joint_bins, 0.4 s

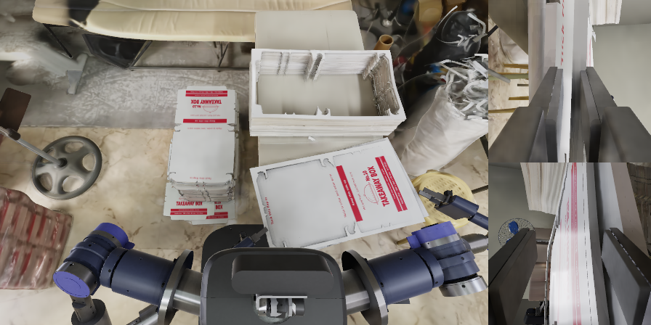R joints 89 -62 5 -42 65 128 -37, 318 -706 48, 56 82 -11, 5 -17 -99, 37. L joints 127 98 -44 -101 -41 -7 -17, 156 -18 37, 62 -77 -15, 4 -16 99, 9. Camera -11 58 1212, 37 0 -93, 0 -100 -1

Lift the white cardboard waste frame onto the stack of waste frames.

124 145 126 167 118 118 104 103 131 145 124 129 133 140 136 0
